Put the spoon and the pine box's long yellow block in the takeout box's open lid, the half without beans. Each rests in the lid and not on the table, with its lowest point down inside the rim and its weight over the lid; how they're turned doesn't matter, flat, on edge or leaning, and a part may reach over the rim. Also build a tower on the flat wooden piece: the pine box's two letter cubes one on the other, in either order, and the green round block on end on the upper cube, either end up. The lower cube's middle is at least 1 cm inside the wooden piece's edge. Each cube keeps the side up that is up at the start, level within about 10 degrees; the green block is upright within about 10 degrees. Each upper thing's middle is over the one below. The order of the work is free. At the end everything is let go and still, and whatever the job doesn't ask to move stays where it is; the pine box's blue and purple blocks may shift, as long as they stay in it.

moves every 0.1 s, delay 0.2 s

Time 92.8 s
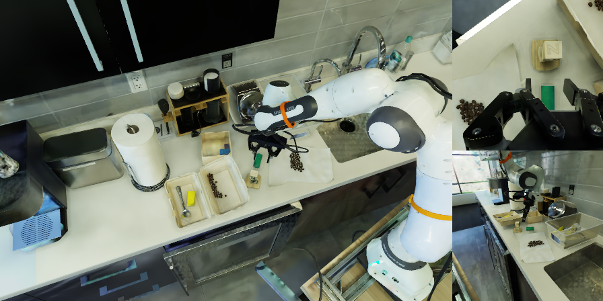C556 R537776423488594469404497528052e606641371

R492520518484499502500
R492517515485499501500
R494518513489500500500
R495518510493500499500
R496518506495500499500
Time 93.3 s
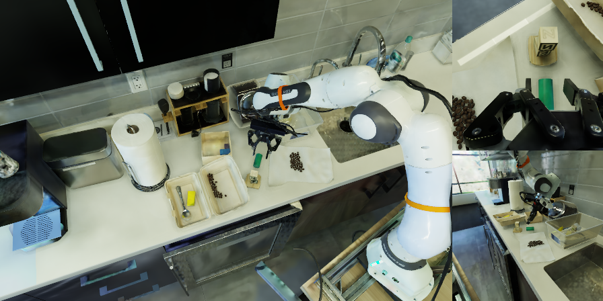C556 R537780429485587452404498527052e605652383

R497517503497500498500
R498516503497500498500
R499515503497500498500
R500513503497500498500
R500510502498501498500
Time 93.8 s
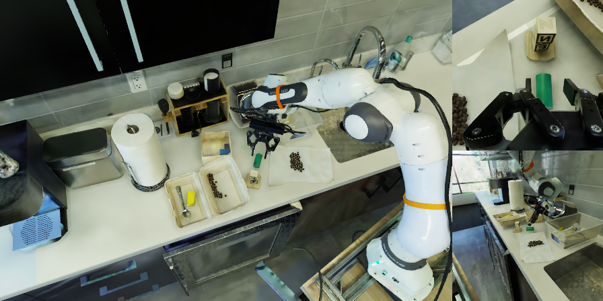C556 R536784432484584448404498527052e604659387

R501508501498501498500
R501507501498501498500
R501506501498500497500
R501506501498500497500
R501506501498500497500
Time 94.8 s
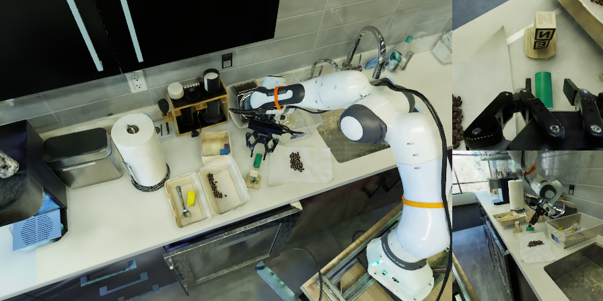C556 R535787432484582446404499527052e603663389

R502499500
hold
hold
hold
hold
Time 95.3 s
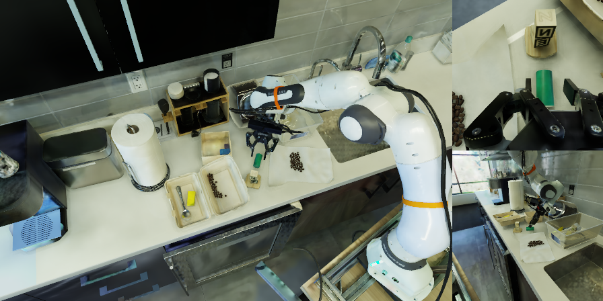C556 R535788433485583446404501528052e603663389

hold
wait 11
R500506499500502501500
R499510500
R498514501501504501500
R497513502501504501500
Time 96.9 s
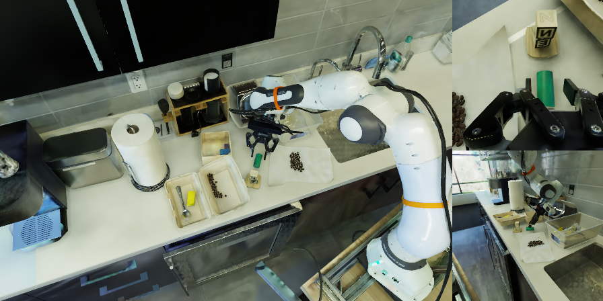C556 R536788432486583446404501527052e602663389

R496514502500504501500
R495514502500503501500
R494515503500503502500
R494517504500502502500
R494516503500502502500
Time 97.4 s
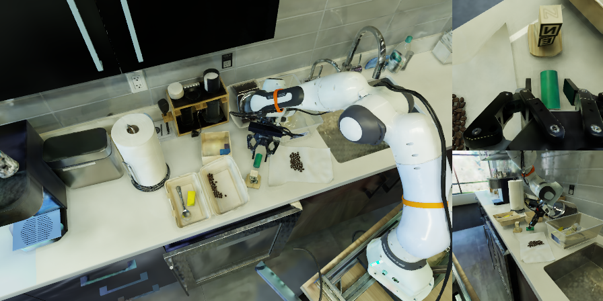C556 R537790431486583447404502529052e602663389

R494514504500502502500
R493511504500502502500
R493509505500502503500
R492508505500502503500
R492507505500502503500
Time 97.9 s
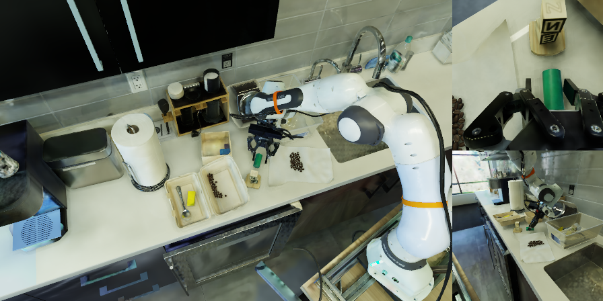C556 R537793431486583446404503529052e602664389

R492507505500502503500
R493507504
R494505504
R496503504
R497501503
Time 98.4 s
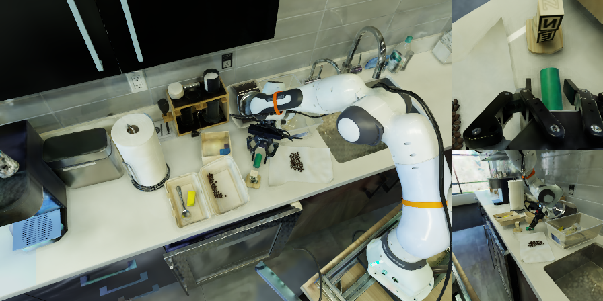C556 R536794431485583447405502531052e602665390

R499499502
hold
R500498499
R500498498
R500498497
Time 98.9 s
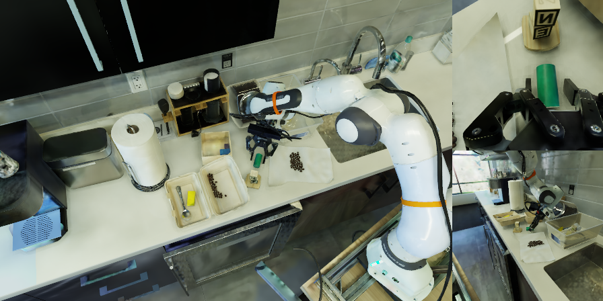C556 R535795433483583447405500531052e602667390

R501498497
R501499498
R502499498
R502499498
R502499498
R501499498
R501499498
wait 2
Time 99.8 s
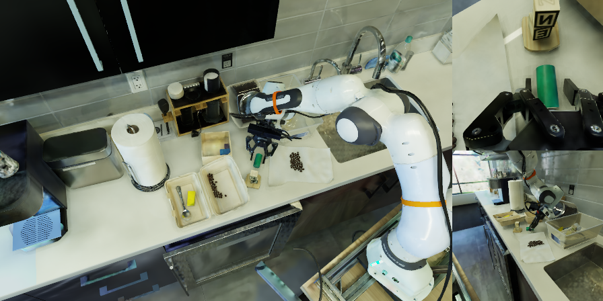C556 R535795432483583447405500531052e602667390

hold
R501499500500500499460
R501499500500500499460
R501499500501500499460
R501499500501500499462
R501499500501500499470
R501499500501500499471
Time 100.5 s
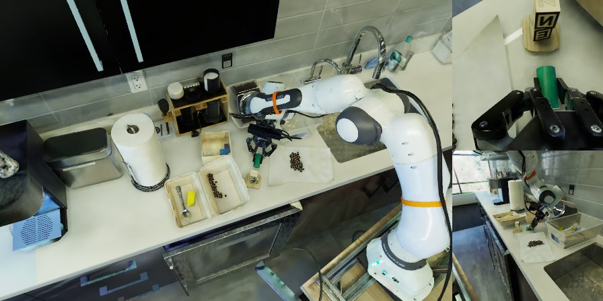C556 R535795432483583446405500531030e602667390

R501499500501500499471
hold
hold
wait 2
R500490500504500498490
R500479500507500497490
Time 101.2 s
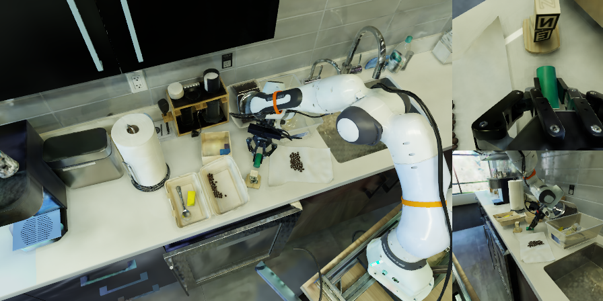C556 R535794432483583446405500531029e602665390

R500475498513500496490
R500474496518500494490
R501477491522500493490
R502480487523500492490
R504482485524500491490
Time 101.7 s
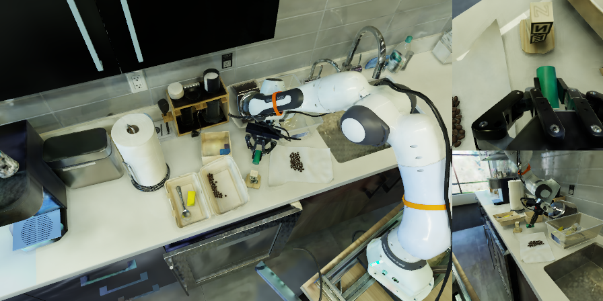C556 R534788433486589458405500531029e601658384

R505482485525500491490
R505482487525500491490
R504482487525500492490
R504481488525500492490
R503481489525500493490
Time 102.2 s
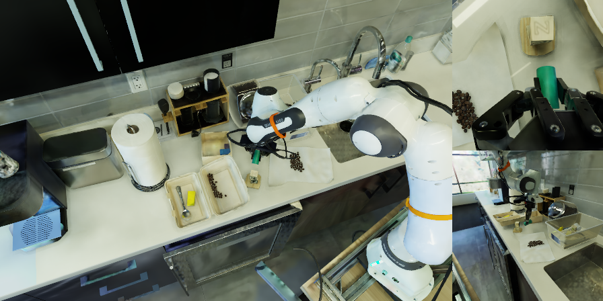C556 R533782429497599488405501530029e598644368

R502481490525500493490
R500481490525500493490
R499481491525500493490
R498482491525500493490
R497483492525500493490
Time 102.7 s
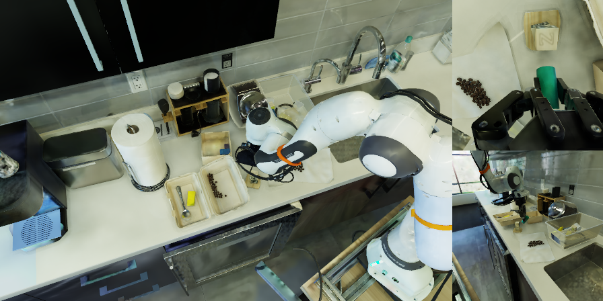C556 R533776424507598520405501530029e596637352

R496484492525500493490
R494485491525500493490
R493487491526500492490
R491491488526500491490
R489494488525500491490
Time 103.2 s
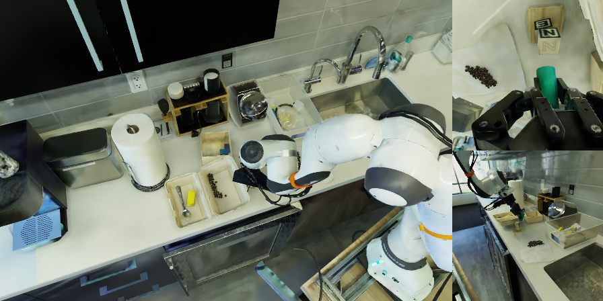C556 R533770418515586549405499530029e592635337

R488496492521500493490
R488497496520500493490
R488497502518499494490
R486496505516499495490
R485497507513499496490
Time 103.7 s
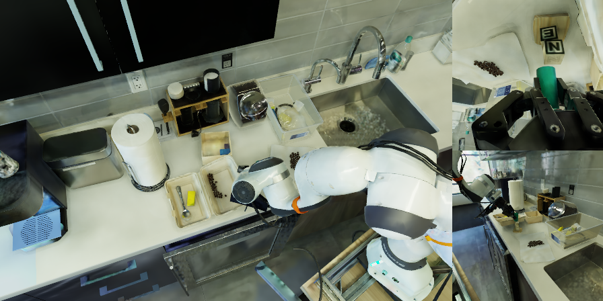C556 R533770409521572566405500531029e588638324

R485499509509499497490
R486500510507499498490
R487502510506499498490
R487502509505498498490
R486501508504498498490
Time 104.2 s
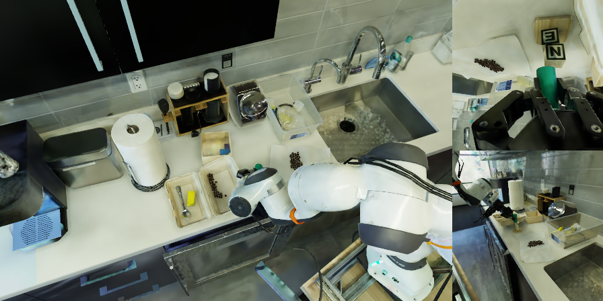C556 R533772408524564573405499532029e584643318

R485499507504498498490
R484498506504498499490
R485498506503498499490
R485497506503498499490
R486497506503498499490
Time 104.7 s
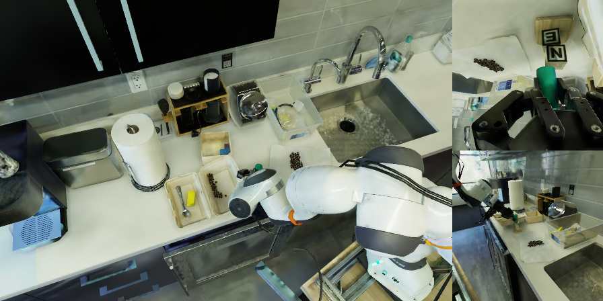C556 R533773409524563574405500532029e582644317

R488498505503498499490
R492499504
R497500503
hold
hold
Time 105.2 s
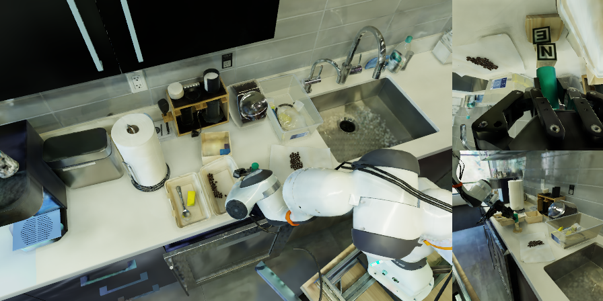C556 R529773410523561576405499530029e581646316

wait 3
R501501499498501500490
R502503499497501500490
R502505499
R501506499
R500505498498500500522
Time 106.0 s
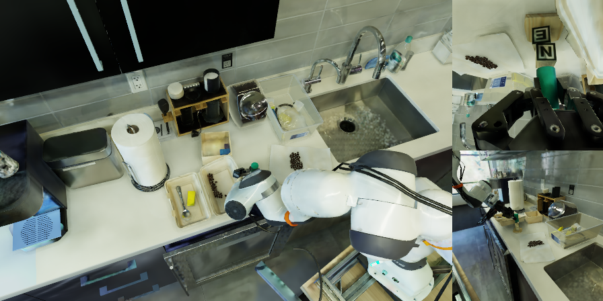C556 R530773410524560576405500530029e580647316

R499504498498500500522
R499503498498500500522
R499503498498500500514
R499503499
R499502499
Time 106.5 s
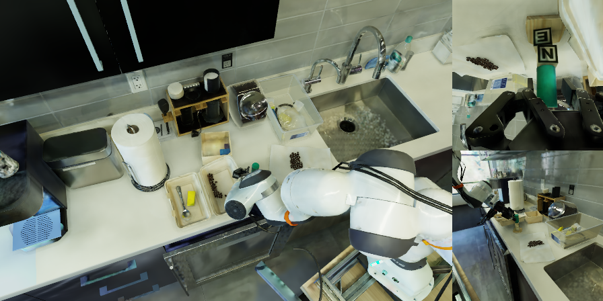C556 R530774410524561576405500530049e580647317

R500502499
R500502499
R500502498
R500502498
R499501498
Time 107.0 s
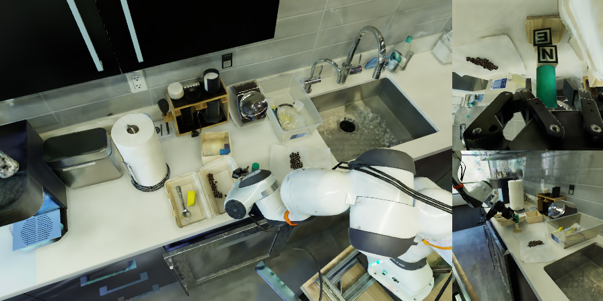C556 R530774410524561575405500530051e580647317

hold
R497493492
R495486484
R493477474
R493468467
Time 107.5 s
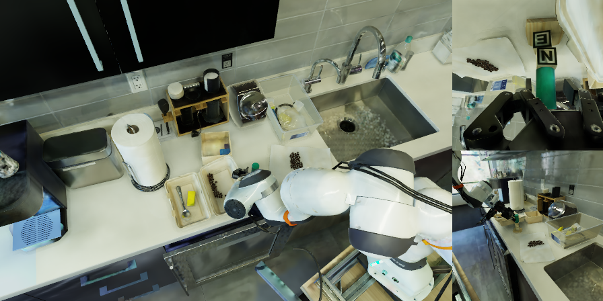C556 R529775410524562574405501530051e580647317

R493458460
R493452456
R495454459
R498459464
R502472477
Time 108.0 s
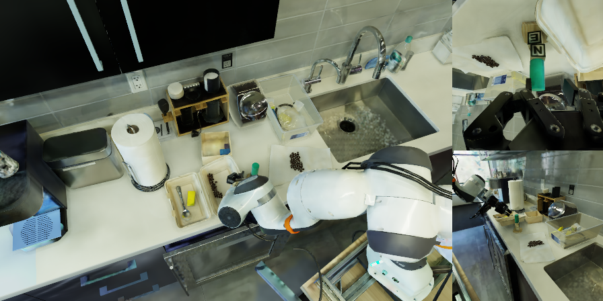C556 R524764399523562575404500530051e586641315

R506483488
R508492495
R509496498
R508497498
R508497498
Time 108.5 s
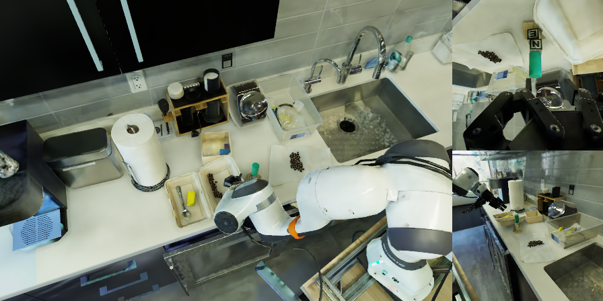C556 R522756392523563574404500529051e592636315

R507497497
R505497497
R503497497
R501498499
hold
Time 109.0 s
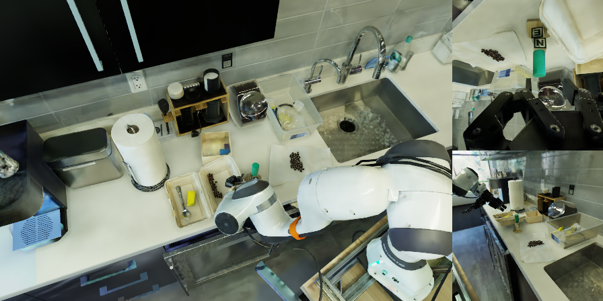C556 R524756391524562574405501530051e592636315

hold
hold
hold
hold
hold
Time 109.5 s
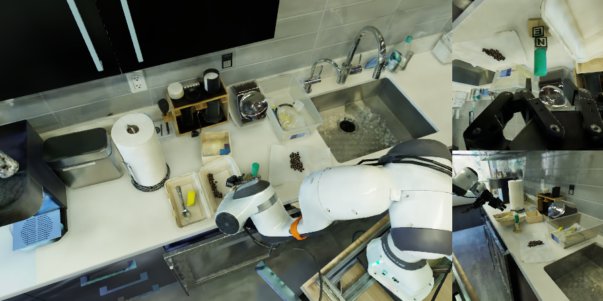C556 R524755391524562574405501530051e593635315

hold
hold
hold
hold
hold
hold
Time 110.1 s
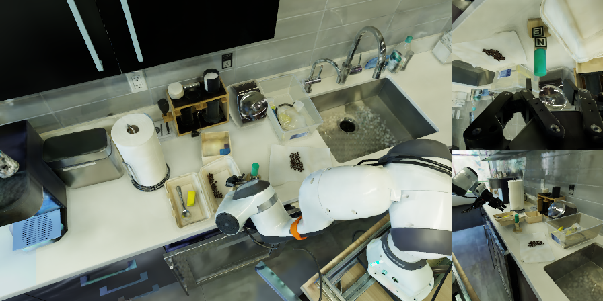C556 R524755391524562574405501531051e593635314

hold
hold
hold
hold
hold
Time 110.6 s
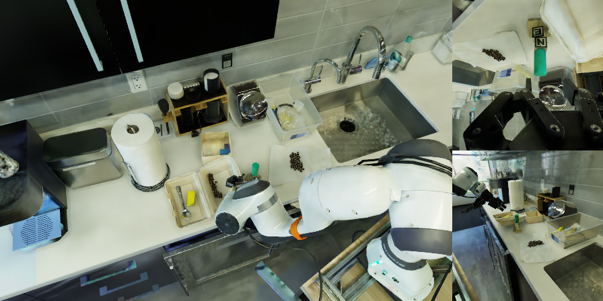C556 R524755391524562574405501531051e593635314

done
